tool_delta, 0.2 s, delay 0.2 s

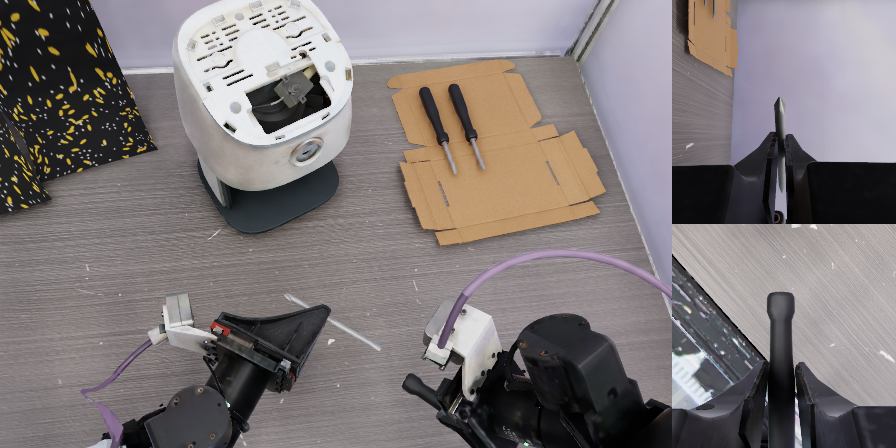R 165 669 149, -56 74 37, 57 1 82, 19. L 22 671 249, 44 4 90, 3 -100 2, 6. Camera 866, 6 88 47, 100 -7 0

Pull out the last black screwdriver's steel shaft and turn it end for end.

R498499500501499500481 L502506498498500498494
